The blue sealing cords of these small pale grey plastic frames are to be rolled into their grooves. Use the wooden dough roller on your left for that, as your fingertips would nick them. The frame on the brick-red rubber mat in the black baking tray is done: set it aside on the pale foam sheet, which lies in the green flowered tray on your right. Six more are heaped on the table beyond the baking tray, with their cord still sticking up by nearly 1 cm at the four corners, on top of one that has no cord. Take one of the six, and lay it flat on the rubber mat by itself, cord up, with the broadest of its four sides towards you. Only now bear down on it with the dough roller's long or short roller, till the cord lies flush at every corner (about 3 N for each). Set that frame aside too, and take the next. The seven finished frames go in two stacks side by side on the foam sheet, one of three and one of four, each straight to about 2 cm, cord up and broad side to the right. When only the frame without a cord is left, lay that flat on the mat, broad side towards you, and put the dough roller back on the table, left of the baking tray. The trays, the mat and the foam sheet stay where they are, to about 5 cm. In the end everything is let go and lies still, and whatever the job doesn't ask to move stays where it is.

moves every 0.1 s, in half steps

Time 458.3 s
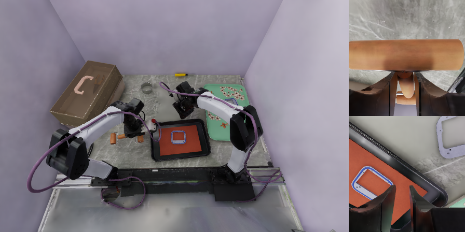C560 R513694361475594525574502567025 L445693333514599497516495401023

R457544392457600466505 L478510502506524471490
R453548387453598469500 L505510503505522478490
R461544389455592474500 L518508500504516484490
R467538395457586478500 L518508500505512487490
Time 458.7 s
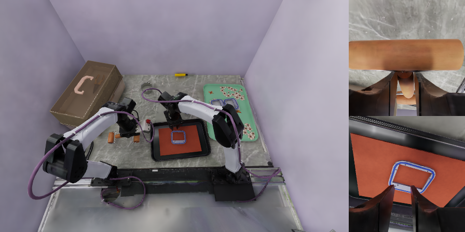C560 R502701345495599509594502533028 L443693333520598497509495401023

R484532426468566483500 L513508500504508488490
R493530453478550491500 L512508499504506488490
R504520475486532493500 L510506498503504490490
R508510484491520495500 L506500501504502493490
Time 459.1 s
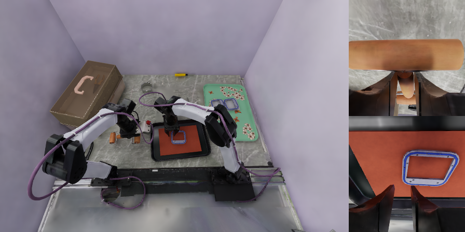C560 R500705338500600500599500512028 L444694333523597497506495400023

R511506488494512495500 L503498504
R513506489496508495500
R513506489496504495500
R513506489496504495500
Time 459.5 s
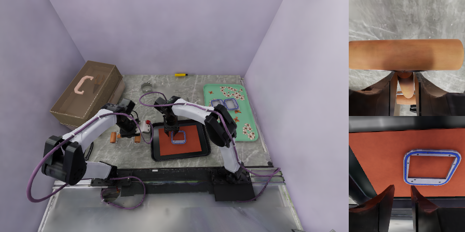C560 R499706338500600500600500509028 L444694334525597498505497400023

R515506490496502495500
R515506490496502495500
R514506491496502495500
R510502494
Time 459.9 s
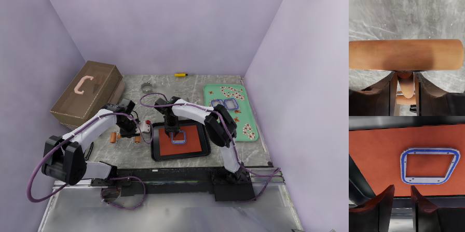C560 R501706337501600498600499508028 L444694334525597498505497400023

R505500498
hold
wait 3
R499510506
R498522508
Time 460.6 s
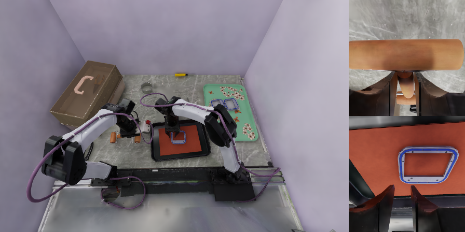C560 R501706337502600498600498507028 L444694334525597498505497400023

R498522508
R494528511
R491530513
R490528515
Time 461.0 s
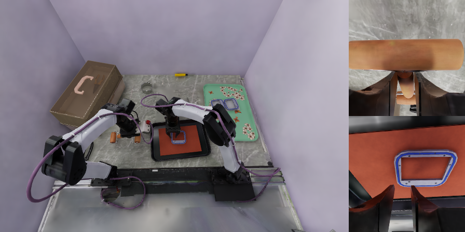C560 R502709337503600497600497506028 L444694334525597498505497400023

R490528515
R490526515
R491524513
R489524512
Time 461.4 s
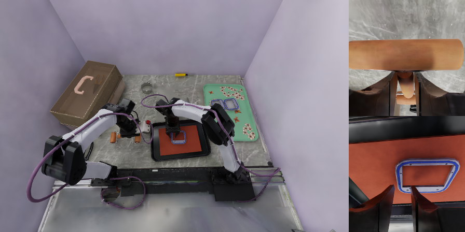C560 R502711338503600497600497506028 L444694334525597498505497400023

R490522511
R490520511
R492518511
R493516510
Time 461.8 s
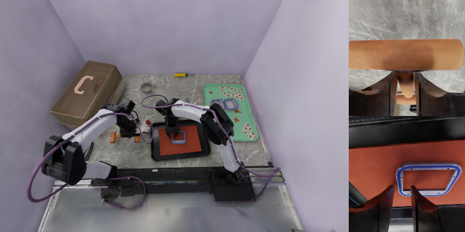C560 R501713339503600497600497506028 L444694334525597498505497400023

R493514510
R494512508
R492512507
R492510507
R495510506
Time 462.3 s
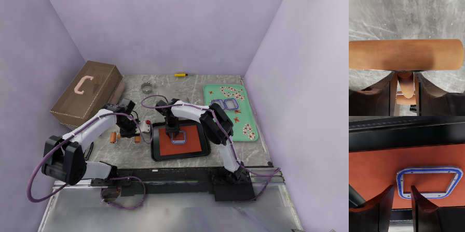C560 R501714339503600497600497506028 L444694334525597498506497400023

R495506504
R496500503
hold
hold
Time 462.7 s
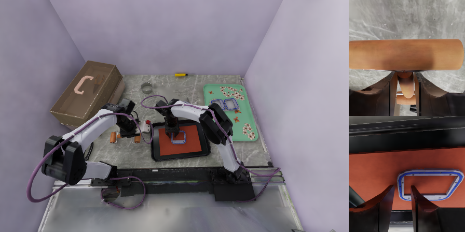C560 R501714339502600497600498507028 L444694334525597498506497400023

R499500502500500500472 L501506498499500502490
R499500502500500500472 L501510498499500506490
R500488500500500500482 L499540497499496524490
R500474500500500500493 L502568496497494541490
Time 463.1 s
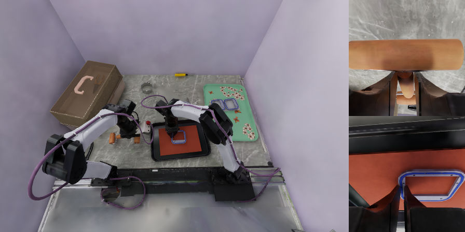C560 R501714340502600497600499507008 L443695333522598497507496400023

R500460500500500500493 L503576499498496542490
R499446502500500500493 L501568507504494536490
R510426507502492501493 L498546517511492522490
R517412516502484501493 L500532521512494511490
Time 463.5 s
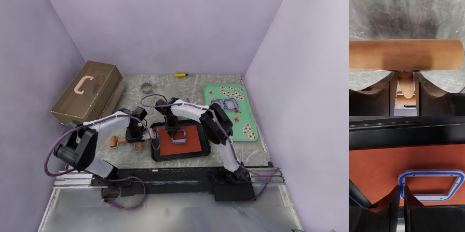C560 R501712340503600496600497509008 L443708331502600493509493401023

R554418535502460501493 L504526518512496504490
R587422554503440504493 L507524513508500502490
R618436573503422504493 L507520508506502501490
R634444580504412505493 L508518506
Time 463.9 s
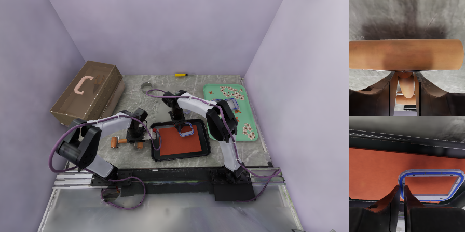C560 R513707349503600496595498531008 L443711331501600495511495401023

R643456577503404504493 L508512506
R644464571502398501493 L508510506
R640466573502396501493 L510508507
R639468575502396501493 L511506506
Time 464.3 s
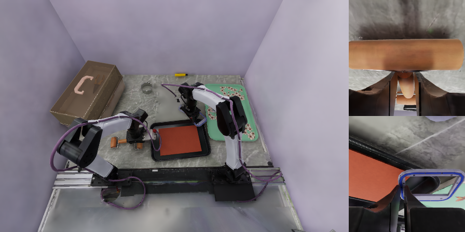C560 R534706362503600496574500567008 L442712332499600495511495401023

R641466576504394500493 L512506507
R641466576504394500493 L512506507
R640466578504394500493 L512506507
R636464580505394498493 L511504506
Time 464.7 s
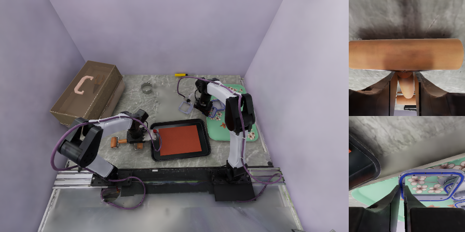C560 R554706372502600497544502590008 L443712332499600495511496401023

R627464580505398498493 L511504506
R616464584507402499493 L510502507
R583480566505420498493 L508500506
R554498544501436498493 L504500502
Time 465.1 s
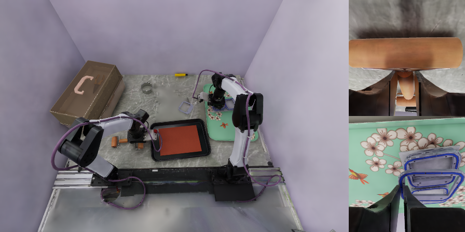C560 R575704383502600501501499600008 L444713332499600497510497401023

R522516523499456497493
R505522516501468498493
R498512512503480499493
R497506505501488498493
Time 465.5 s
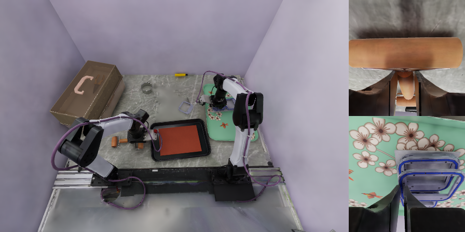C560 R577707385502600502486499599008 L444713332499600497510497401023

R496502503500494500493
hold
hold
R497498496
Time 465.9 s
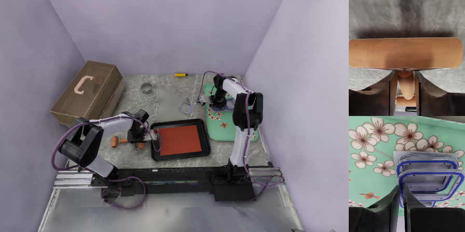C560 R577707386502600502484498599008 L444713332499600497510497401023

R497498496
R497498496
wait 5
R500504496 L503500499498500499524
R500508496 L503500499498500499524
R501512494 L498498499498500499523
R500512500 L486494502
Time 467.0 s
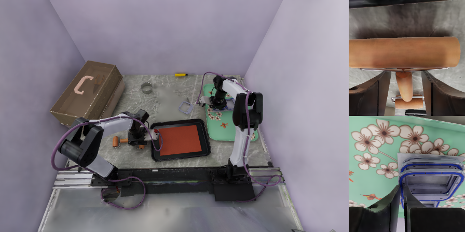C560 R577708384502600500484500599008 L445713332503600496510496401045

R500510504 L477474501502500505500
R500506509 L470452500501500507500
R500504509 L465430502504498500500
R500502509 L463416501503498495500
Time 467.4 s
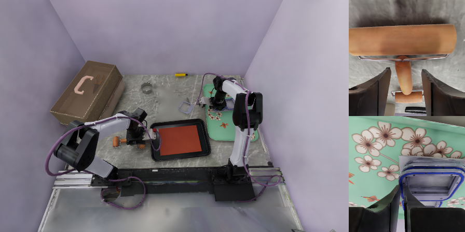C560 R577709384502600500484500599008 L444709332505600497510496401046

R500502509503500499515 L465410502505500473500
R500500509503500499515 L467412498504502454500
R500486509503500499513 L469418495502504440500
R501474507 L477422492501508433500
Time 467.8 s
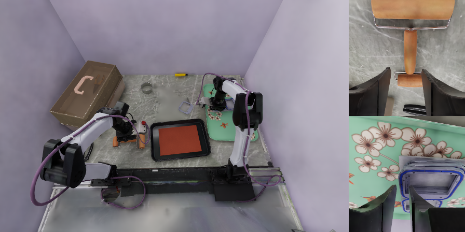C560 R577709384502600500484500599021 L437697333528596503514498401046

R501458507 L491434491501512442500
R500440509 L502444488502514449500
R479432509504508502500 L512460486502514467500
R460432508504516505500 L510470489501512480500
